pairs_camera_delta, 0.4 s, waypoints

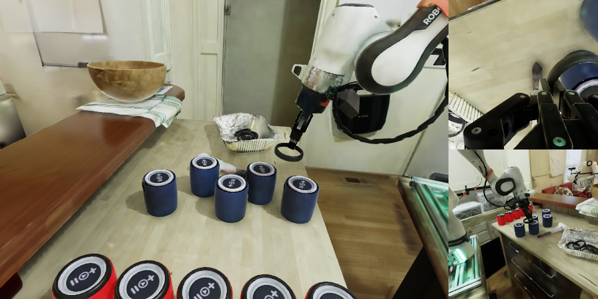R 193 -16 682, -20 79 57, -46 44 -77, 7. Camera 440, 4 -89 -45

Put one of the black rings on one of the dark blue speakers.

position x=+16 y=+27 z=-51 rotation rx=-0.6 ry=+1.4 rz=-0.1 grip=-7
